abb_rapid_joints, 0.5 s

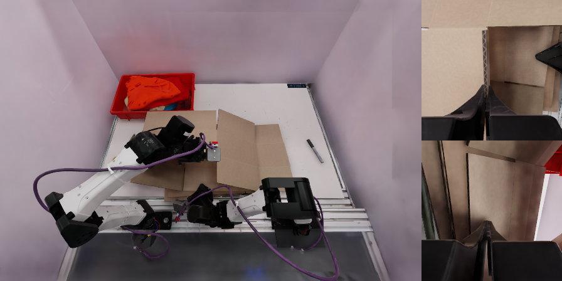R joints 90 111 50 16 47 -38, 134 86 30, 72 49 -49, 54 4 84, 0. L joints -46 68 71 -57 9 47, 200 95 218, 29 -53 -79, -94 1 -35, 2. Camera -122 25 855, 51 2 -86, 0 -100 -2
T_ROB_R: MoveAbsJ [90.5,111.0,49.7,16.0,46.9,-37.7], vmax, fine, tool0;
T_ROB_R: g_MoveTo 0.0;
T_ROB_L: MoveAbsJ [-46.2,68.0,70.9,-56.6,8.8,47.4], vmax, fine, tool0;
T_ROB_L: g_MoveTo 2.4;

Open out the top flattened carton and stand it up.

T_ROB_R: MoveAbsJ [89.0,112.1,49.6,19.1,42.6,-36.7], vmax, fine, tool0;
T_ROB_L: MoveAbsJ [-58.7,80.6,93.0,-64.0,-2.0,38.7], vmax, fine, tool0;
T_ROB_L: g_MoveTo 0.0;
